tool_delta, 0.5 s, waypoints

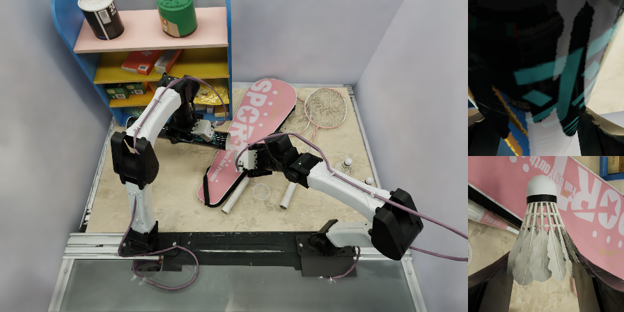R 78 803 441, -58 67 47, 0 -58 82, 55. L -206 799 537, -1 100 -2, -26 -2 -97, 66. Camera 954, 0 87 49, 100 0 0

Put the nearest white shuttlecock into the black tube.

R506527501483500508494 L500500500500500500459
